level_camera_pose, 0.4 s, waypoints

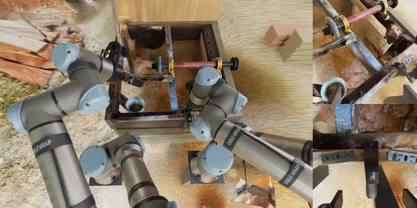R 161 795 364, -4 100 -5, 100 4 2, 87. L -100 575 427, 46 82 35, 79 -20 -58, 88. Camera 924, -2 88 48, 100 2 0
R540699341496600495600504502087 L475644357546582535579480442088

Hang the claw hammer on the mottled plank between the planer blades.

done
